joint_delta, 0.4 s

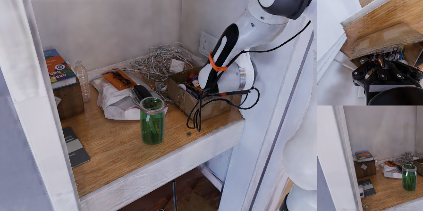R joints -18 25 -5 -135 3 187 2, 564 -255 91, 41 -20 -89, 45 89 0, 17. Camera -81 509 756, 64 -48 -60, -60 -80 0

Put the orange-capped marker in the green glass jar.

R515504486506501497501483
